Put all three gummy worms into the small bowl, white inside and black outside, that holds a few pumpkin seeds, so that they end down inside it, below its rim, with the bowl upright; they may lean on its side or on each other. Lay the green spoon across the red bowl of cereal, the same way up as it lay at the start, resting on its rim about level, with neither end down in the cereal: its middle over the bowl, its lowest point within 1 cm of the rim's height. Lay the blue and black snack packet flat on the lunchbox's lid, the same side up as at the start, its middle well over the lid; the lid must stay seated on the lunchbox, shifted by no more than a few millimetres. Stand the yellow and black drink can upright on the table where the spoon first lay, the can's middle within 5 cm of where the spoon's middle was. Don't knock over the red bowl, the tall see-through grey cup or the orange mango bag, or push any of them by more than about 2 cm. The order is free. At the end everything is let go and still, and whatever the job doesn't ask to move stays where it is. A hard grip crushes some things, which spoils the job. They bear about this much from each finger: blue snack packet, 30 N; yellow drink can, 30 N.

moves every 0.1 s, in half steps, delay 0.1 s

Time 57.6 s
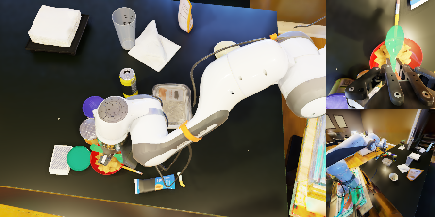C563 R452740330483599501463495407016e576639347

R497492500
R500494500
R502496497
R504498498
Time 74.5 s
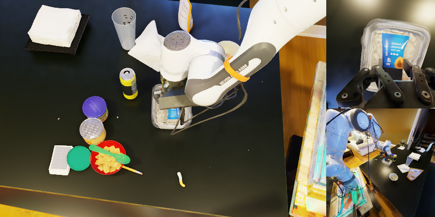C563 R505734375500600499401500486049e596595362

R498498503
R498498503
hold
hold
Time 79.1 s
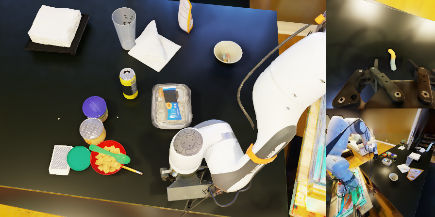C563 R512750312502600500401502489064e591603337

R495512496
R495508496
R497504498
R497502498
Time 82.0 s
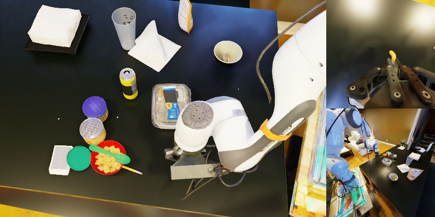C563 R514734325498600501400498491011e601590343

R547472567496494495490
R546476568496494495490
R549480578495494496490
R540480566495496496490
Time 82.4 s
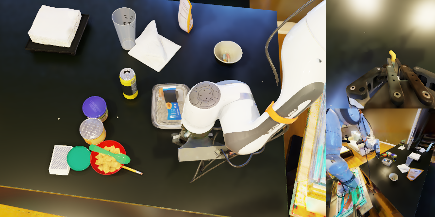C563 R520731336500600502400500491011e605586347

R539482571496496499490
R538482572494496501490
R540484579494496501490
R536484565494496501490
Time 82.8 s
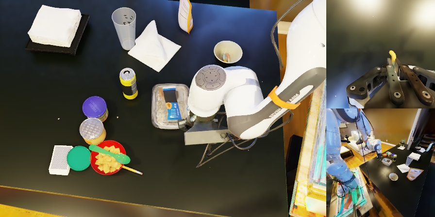C563 R525730348501600502400501491011e608583351

R536484568494496501490
R535484570494496501490
R539484578494496501490
R532484567494496501490
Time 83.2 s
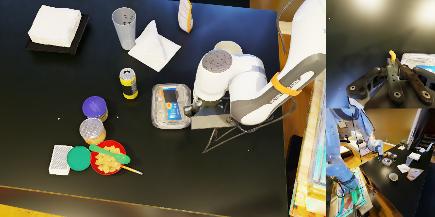C563 R530729359501600502400501491011e611581355

R532484570496496502490
R533484571496496502490
R536486578496496502490
R531486564494496501490
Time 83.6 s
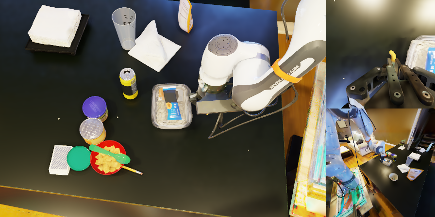C563 R534729371501600502400501491011e614580358

R530486569494496501490
R532486570494496501490
R535486580496496502490
R530486566496496502490
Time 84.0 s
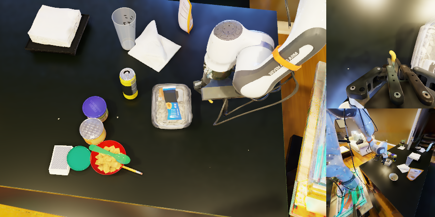C563 R539728382502600502400502491011e616579361

R530486569495496504490
R532484570495496504490
R533484578495494504490
R529486568496496502490
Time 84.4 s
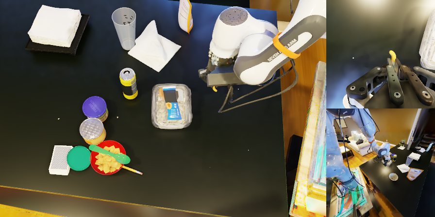C563 R544728394501600501400502491011e618578365

R529486570496496502490
R529488570496496502490
R531488577496496502490
R526488565496496502490
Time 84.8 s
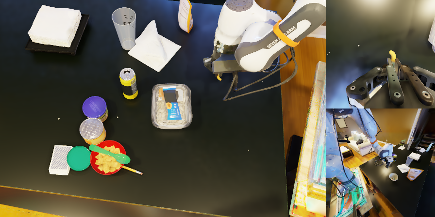C563 R549727405501600502400502491011e620578368

R525490570495496504490
R524492574493494502490
R524494584495494504490
R518494575496496502490
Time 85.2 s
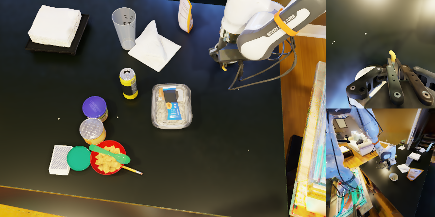C563 R554727416501600502400501491011e621578371

R517506576494496501490
R517516576494496501490
R516524578494496501490
R515540575494496501490
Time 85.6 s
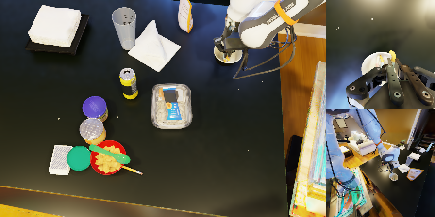C563 R559727427500600502400501491012e622579374

R510550566494496501490
R499548550494496501490
R492550534496496502490
R484548523496494502490
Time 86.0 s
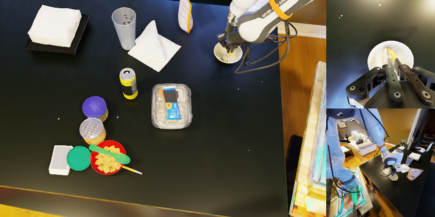C563 R563732435502600501400502491012e620582380

R483544515496494502490
R483540512496496502490
R483534512496496505490
R481524511496496505490
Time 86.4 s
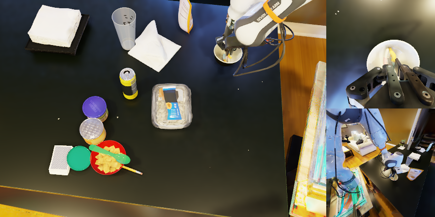C563 R563738437502600501400503491011e616586382

R483522509496496505490
R484522508496496505490
R484522508496496505490
R484524508495496504490
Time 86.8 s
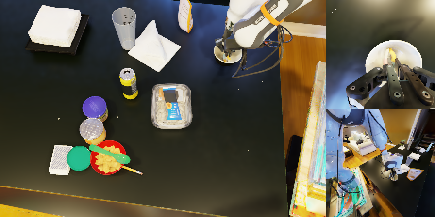C563 R563741437502600502400502491011e615587384

R484518508495496504490
R484514508495498504490
R484508508496498505490
R484506508496498505490
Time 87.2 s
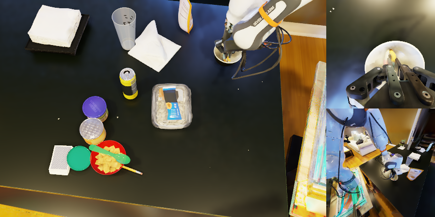C563 R563742437502600501400503491011e614588384

R484506508496496505490
R485506506496496505490
R488506506496496505490
R492504504
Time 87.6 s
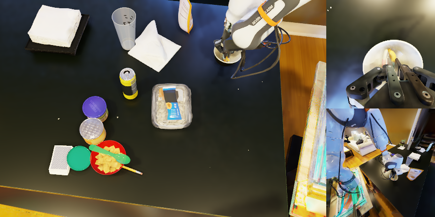C563 R562743437501600501401501490011e614589385

R495504504e493504500
Re494502495
hold
hold
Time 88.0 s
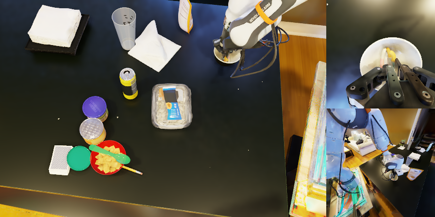C563 R561743438499600499401499489011e613590386

R502498497
R503496500
R504498501
R506498499
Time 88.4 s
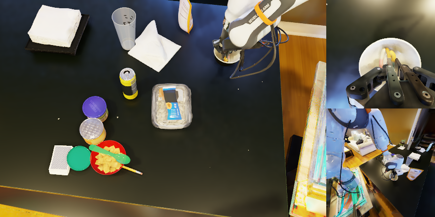C563 R561743438500600500401500489011e613590386

R504498498
R504498498
R502498497
R502498497
R502478497498500499540
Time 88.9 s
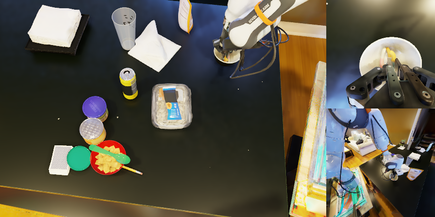C563 R561743438500600500401500489011e613590385

R501458496500500497540
R492428491501498498540
R483404487501498498540
R466394476501496498540
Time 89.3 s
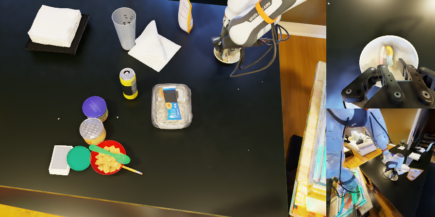C563 R560739438500600500401500488034e614588383

R454394467501496498540
R444410464502498497540
R435428463501498496532
R432442468502498494523
